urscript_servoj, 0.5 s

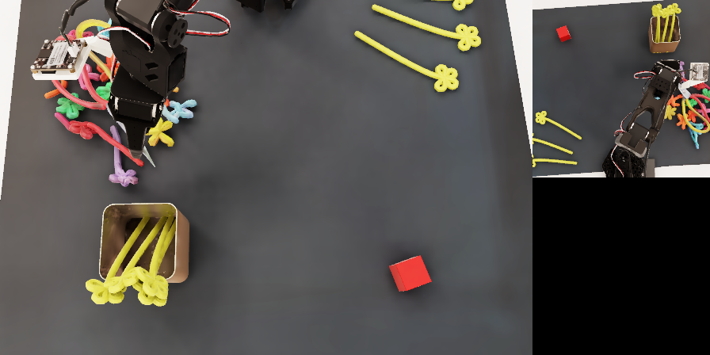R joints 29 1 11 55 27, 227 -124 76, 34 -19 -92, -93 5 -35, 24. Camera 385 14 561, -24 -1 -97, -4 100 0
servoj([0.5105, 0.0165, 0.1994, 0.9610, 0.4703])
rq_move(202)

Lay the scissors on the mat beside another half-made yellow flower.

servoj([0.5688, 0.1140, 0.1045, 1.0932, 0.1604])
rq_move(200)
